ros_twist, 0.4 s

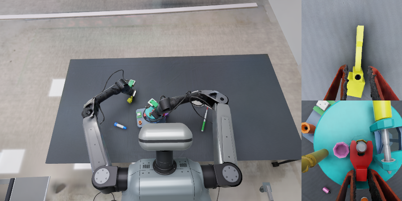R 381 9 170, 18 17 -97, 68 -74 0, 11. L 580 201 61, 22 -11 -97, -40 -92 1, 24. Camera 23 44 1189, 40 1 -92, -3 -100 -2

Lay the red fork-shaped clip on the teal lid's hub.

right_twist: {linear: {x: 0.000, y: 0.000, z: 0.001}, angular: {x: 0.01, y: -0.01, z: 0.02}}
right_gripper: {position: 0.026}
left_twist: {linear: {x: 0.000, y: 0.000, z: 0.000}, angular: {x: 0.00, y: 0.00, z: 0.00}}
left_gripper: {position: 0.023}
